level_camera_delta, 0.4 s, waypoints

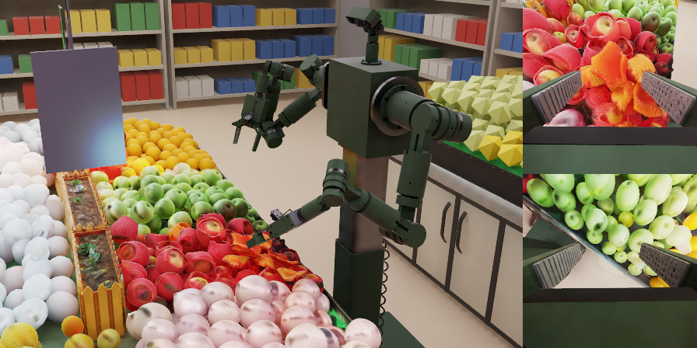R -70 718 2282, -27 95 -13, -83 -16 54, 85. L -6 773 1549, -54 63 56, 71 -1 70, 85. Camera 984, 0 34 94, 100 0 0

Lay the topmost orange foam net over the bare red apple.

L488506509501506508500
